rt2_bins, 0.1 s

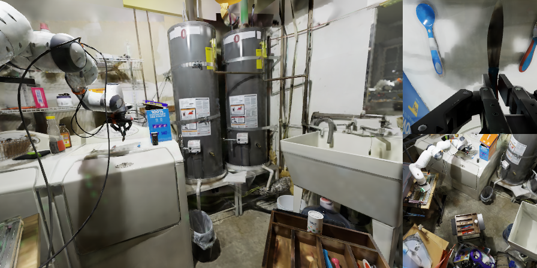R 549 670 99, 21 43 -88, -89 46 1, 13. Camera 180 -468 244, 68 71 -17, 71 -70 -6

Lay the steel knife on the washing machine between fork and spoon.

0 128 128 120 128 128 128 255
